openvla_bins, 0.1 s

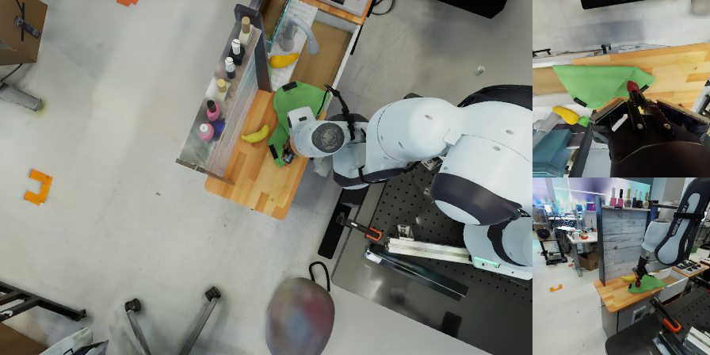R 72 -106 1178, -20 -5 98, -46 88 -5, 14. Camera 1259, 0 -5 -100

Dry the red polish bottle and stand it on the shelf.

129 128 129 128 128 128 1
